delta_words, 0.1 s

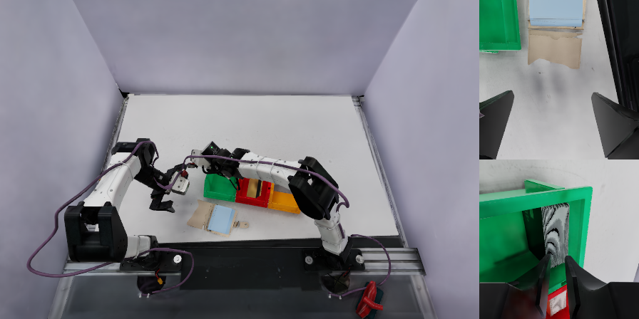R -37 871 512, -19 78 59, 17 -57 81, 16. L -201 821 348, 65 74 -15, -23 1 -97, 90. Camera 957, 0 86 52, 100 -1 0

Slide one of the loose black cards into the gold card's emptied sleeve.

R left 6 down 2 near 5 ccw 1 tipleft 1 L right 0 close 1
